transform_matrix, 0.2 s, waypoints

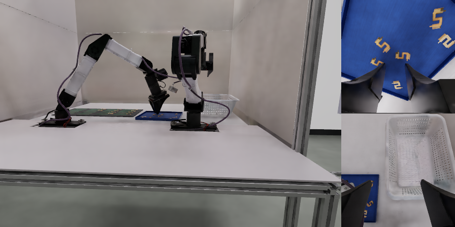R 233 -332 236, 90 -7 -43, -8 -100 0, 94. L 205 -111 36, 17 -34 -92, -90 -43 -1, 39. Camera -890 -273 226, 98 8 -18, 8 -100 0
right matrix: 0.430 -0.076 0.900 0.233 -0.034 -0.997 -0.067 -0.332 0.902 -0.002 -0.431 0.236; gripper: 0.094
left matrix: 0.393 -0.904 0.169 0.205 -0.836 -0.428 -0.344 -0.111 0.384 -0.006 -0.923 0.036; gripper: 0.039

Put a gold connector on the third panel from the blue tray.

right matrix: 0.428 -0.077 0.900 0.233 -0.035 -0.997 -0.068 -0.332 0.903 -0.002 -0.430 0.236
left matrix: 0.361 -0.918 0.164 0.200 -0.842 -0.397 -0.366 -0.129 0.401 -0.006 -0.916 0.042
